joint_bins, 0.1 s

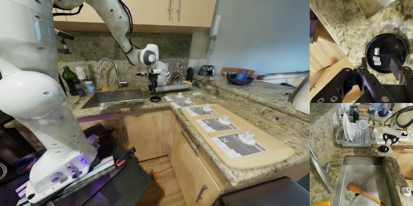R joints 0 15 6 -119 -1 134 73, 578 63 250, 0 1 -100, 93 37 0, 43. Camera 41 -440 534, 66 60 -46, 66 -75 -2

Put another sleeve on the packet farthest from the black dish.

128 128 128 128 128 128 128 131
